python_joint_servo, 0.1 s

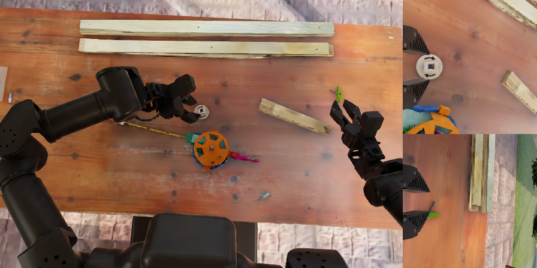R joints -36 -92 74 -105 -85 -9 -7, 516 -462 67, 82 11 -56, 14 -99 1, 29. L joints -82 43 -88 -104 68 55 -14, 467 25 64, 17 -47 -87, -94 -34 0, 40. Camera 141 -22 1122, 22 2 -97, 7 -100 0
right.servo_j([-0.632, -1.606, 1.294, -1.836, -1.482, -0.163, -0.129])
right.gripper.move(0.029)
left.servo_j([-1.431, 0.746, -1.534, -1.815, 1.180, 0.963, -0.252])
left.gripper.move(0.040)

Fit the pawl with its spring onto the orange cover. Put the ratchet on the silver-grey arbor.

right.servo_j([-0.605, -1.580, 1.326, -1.797, -1.501, -0.245, -0.167])
right.gripper.move(0.028)
